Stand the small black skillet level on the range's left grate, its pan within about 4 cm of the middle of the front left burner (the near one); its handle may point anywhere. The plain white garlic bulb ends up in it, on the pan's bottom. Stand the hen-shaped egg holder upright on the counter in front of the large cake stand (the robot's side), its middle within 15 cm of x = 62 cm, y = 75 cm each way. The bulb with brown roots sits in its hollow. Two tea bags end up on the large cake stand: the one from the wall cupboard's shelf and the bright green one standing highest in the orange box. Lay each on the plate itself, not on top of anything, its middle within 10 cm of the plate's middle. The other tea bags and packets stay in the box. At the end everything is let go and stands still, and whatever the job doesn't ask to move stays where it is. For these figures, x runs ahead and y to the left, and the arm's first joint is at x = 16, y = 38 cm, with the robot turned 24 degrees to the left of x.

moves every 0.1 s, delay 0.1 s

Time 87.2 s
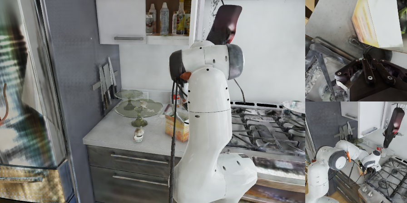C522 R565652505485598514465481592008e540529400

R499504500499500500508
R499504500499500500507
hold
R502497500
R503496500
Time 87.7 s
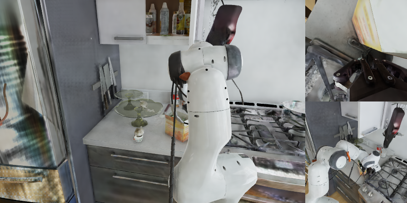C522 R564654505485598513465482592015e540529401

R503496500
R503496500
R502496500
R501496500
R500497500
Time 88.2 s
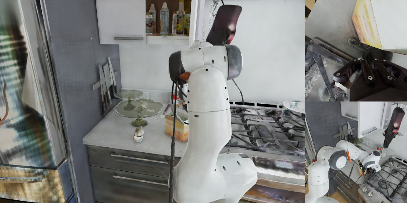C522 R565654505485598513465482592015e540529401

R499497500
R498498499
R498498499
R498499498
R499499499499500500484
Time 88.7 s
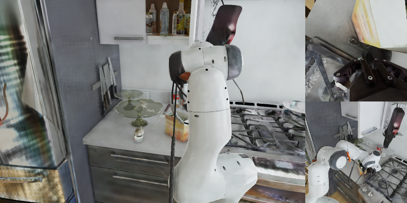C522 R565653506485598513465482592015e540529401

R499499499499500500484
R499499499500500500488
R500500499500500499489
R500501499500500499489
hold
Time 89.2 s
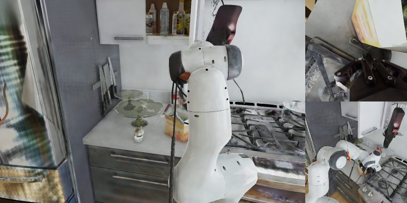C522 R565653506484598513465482592010e540529401

hold
hold
hold
hold
hold
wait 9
